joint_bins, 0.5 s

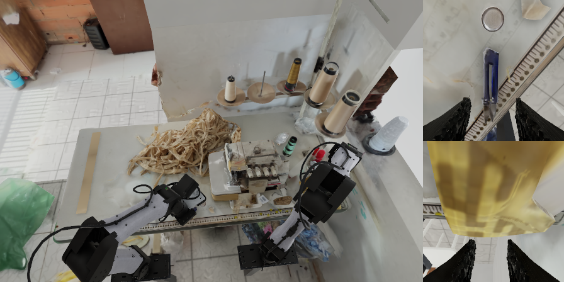R joints -49 108 77 -69 12 -51, 172 -480 71, -27 -1 -96, 4 -100 0, 33. L joints -44 80 44 -45 2 12, 171 57 52, 8 -13 -99, -83 -55 1, 46. Camera -111 -36 990, 54 -3 -84, -10 -99 -2

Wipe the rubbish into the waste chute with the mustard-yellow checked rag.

125 134 119 145 127 122 90 131 134 114 147 128 131 125
